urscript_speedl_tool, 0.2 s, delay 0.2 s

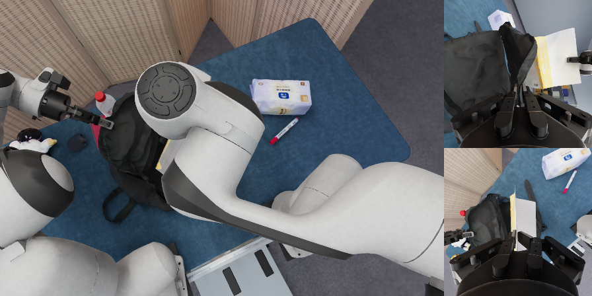R -99 613 233, -10 97 23, 91 19 -38, 7. L -326 743 292, 90 36 -25, 29 -91 -29, 8. Camera 1036, 0 96 28, 100 0 0

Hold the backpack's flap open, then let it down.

speedl(in_tool([-0.001, -0.002, 0.000, 0.01, 0.01, -0.01]), a=5) # right
rq_move(255) # right
speedl(in_tool([0.000, 0.000, 0.000, 0.00, 0.00, 0.00]), a=5) # left
rq_move(255) # left
